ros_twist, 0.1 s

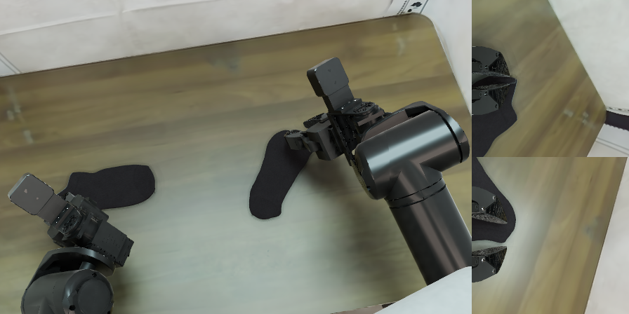R 549 -128 42, 52 23 -82, 40 -92 0, 33. L 480 348 15, 53 47 -71, 72 -69 8, 9. Camera 156 65 880, 39 -7 -92, -17 -99 0

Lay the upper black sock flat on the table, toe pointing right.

right_twist: {linear: {x: 0.000, y: 0.000, z: 0.000}, angular: {x: 0.00, y: 0.00, z: 0.00}}
right_gripper: {position: 0.034}
left_twist: {linear: {x: 0.000, y: 0.000, z: 0.000}, angular: {x: 0.00, y: 0.00, z: 0.00}}
left_gripper: {position: 0.000}
